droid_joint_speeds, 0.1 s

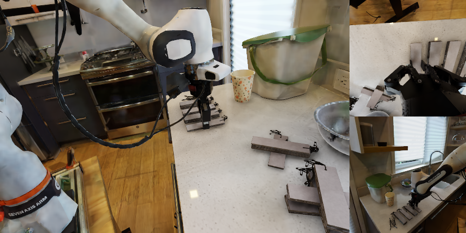R joints -7 9 1 -129 0 139 20, 538 -51 14, 0 -1 -100, 45 90 0, 34. Camera 241 -516 369, 33 80 -49, 87 -46 -17

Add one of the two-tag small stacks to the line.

[-0.01, 0.02, 0.00, 0.03, 0.03, -0.04, -0.01, 0.46]
